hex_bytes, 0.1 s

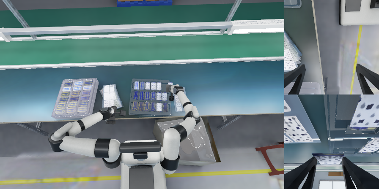R 255 1205 738, 4 81 59, -100 1 6, 43. L -238 1111 407, 2 100 -1, 2 -1 -100, 89. Camera 1264, -1 87 48, 100 1 0

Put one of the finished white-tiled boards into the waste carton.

8407647CD7ED7FD7FC905800800800800800800030
